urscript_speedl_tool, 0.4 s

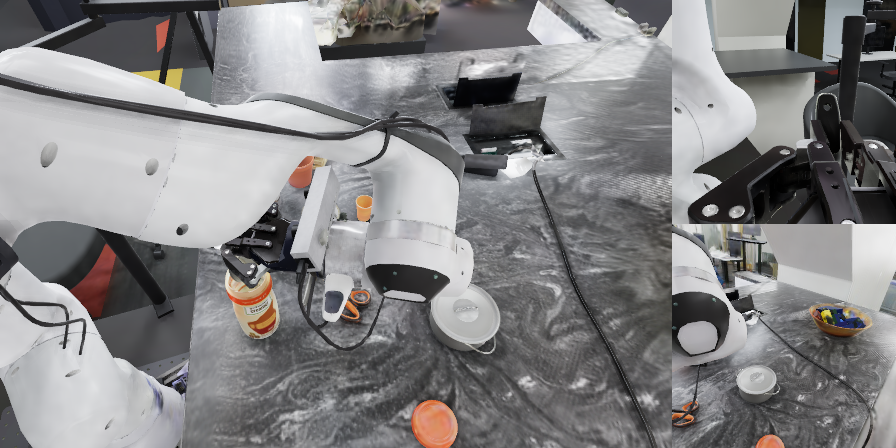R -175 434 329, -98 3 18, 18 1 98, 16. Camera 697, 0 78 63, 100 0 0

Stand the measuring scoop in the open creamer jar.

speedl(in_tool([-0.101, 0.001, 0.003, 0.01, 0.01, 0.00]), a=5)
rq_move(255)
